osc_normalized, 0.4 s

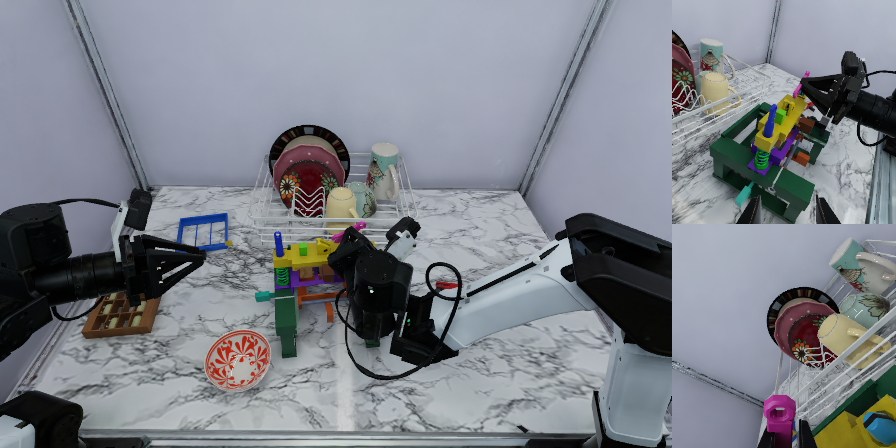R 294 -26 223, 99 13 0, 8 -54 -84, 12. L 201 220 258, 48 -86 -19, -82 -51 25, 33. Camera -186 11 652, 77 -1 -64, 0 -100 2

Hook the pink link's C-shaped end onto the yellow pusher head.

[-0.002, 0.023, -0.018, 0.000, 0.000, 0.000, 1.00, 0.000, 0.000, 0.000, 0.000, 0.000, 0.000, 0.29]
